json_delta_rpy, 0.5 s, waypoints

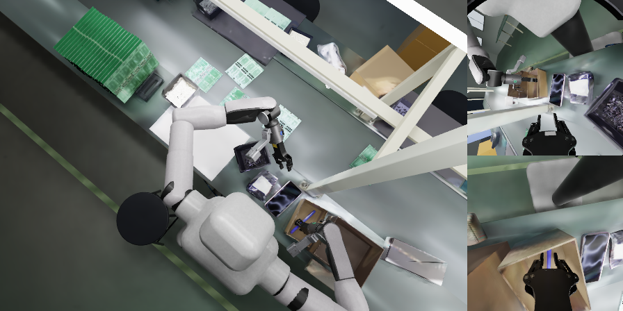R 217 -230 19, -6 16 -99, 18 97 15, 26. L 357 -1 185, -31 -69 -65, -9 70 -71, 33. Camera 66 52 1377, 16 12 -98, 63 -77 1

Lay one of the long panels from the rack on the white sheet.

{"right": {"position": {"x": 0.2, "y": 0.6, "z": 30.4}, "rotation": {"roll": 0.0, "pitch": -0.1, "yaw": -0.1}, "grip": 0.38}, "left": {"position": {"x": -4.3, "y": 27.7, "z": -2.3}, "rotation": {"roll": -0.1, "pitch": -1.4, "yaw": 5.6}, "grip": 0.49}}
